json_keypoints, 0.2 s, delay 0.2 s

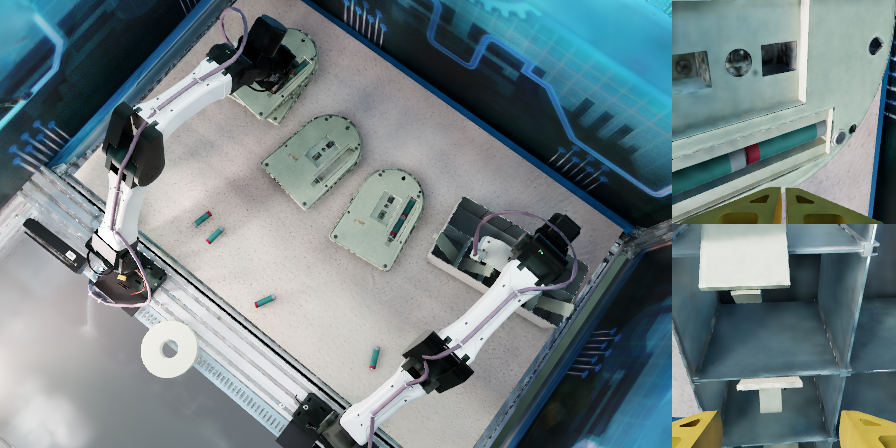R 486 -402 120, 9 -17 -98, 99 12 7, 42. L 568 272 108, 57 -6 -82, 82 -10 57, 0. Camera 138 -195 1281, 17 13 -98, 62 -79 0
{"right": {"points": [475.6, -381.4, 237.4, 455.2, -405.7, 117.6, 516.8, -398.0, 121.7]}, "left": {"points": [500.1, 279.9, 206.2, 576.0, 271.4, 113.2, 559.7, 273.4, 101.8]}}

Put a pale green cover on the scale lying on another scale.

{"right": {"points": [480.1, -383.4, 213.2, 452.6, -406.7, 94.5, 515.0, -398.9, 95.2]}}
